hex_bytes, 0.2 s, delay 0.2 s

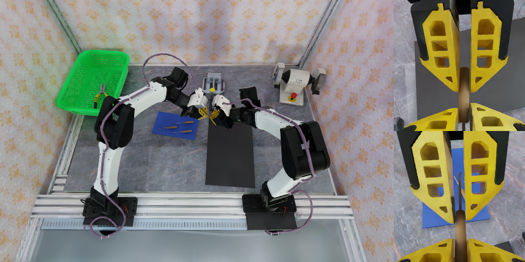R 62 801 520, -80 54 27, 33 1 94, 8. L 28 796 531, 81 54 -22, -30 6 -95, 6. Camera 928, -1 87 49, 100 1 0

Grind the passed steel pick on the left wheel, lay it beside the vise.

8047FC7F97FD8067FEFFF800800800800800800ACD
